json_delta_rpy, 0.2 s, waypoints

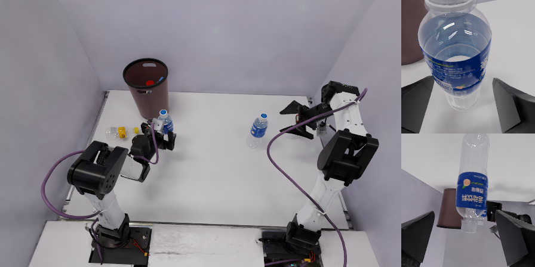R 425 -309 185, 17 48 -86, -98 15 -11, 86. L 418 189 97, 93 -34 -12, -34 -94 0, 86. Camera -125 29 874, 57 0 -82, 3 -100 1

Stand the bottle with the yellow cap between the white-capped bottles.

{"right": {"position": {"x": -0.1, "y": 0.2, "z": 0.7}, "rotation": {"roll": 0.5, "pitch": 0.6, "yaw": -0.1}}, "left": {"position": {"x": -22.0, "y": 9.8, "z": 33.4}, "rotation": {"roll": -0.5, "pitch": -3.9, "yaw": 0.4}}}
